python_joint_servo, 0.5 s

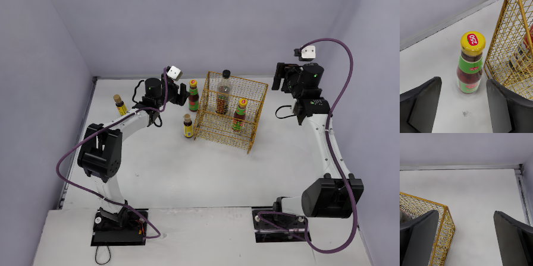R joints -3 78 77 -15 0 0, 437 -322 325, 96 -4 -29, -4 -100 1, 68. L joints -21 107 73 21 17 3, 504 70 187, 77 -60 -23, -61 -79 2, 54. Camera -168 2 950, 51 -1 -86, -1 -100 0
right.servo_j([-0.051, 1.368, 1.341, -0.265, -0.002, -0.005])
right.gripper.move(0.068)
left.servo_j([-0.366, 1.866, 1.266, 0.360, 0.299, 0.051])
left.gripper.move(0.054)

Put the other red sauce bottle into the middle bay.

right.servo_j([-0.051, 1.368, 1.339, -0.257, -0.002, -0.005])
left.servo_j([-0.369, 1.873, 1.287, 0.373, 0.316, 0.060])
